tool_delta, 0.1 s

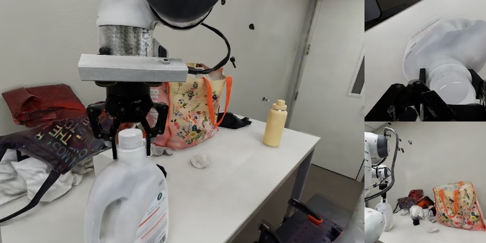R -88 181 332, 2 100 -2, -95 1 -30, 58. Camera 450, 2 32 95, 100 -6 0

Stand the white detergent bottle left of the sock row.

R494506499499498500461
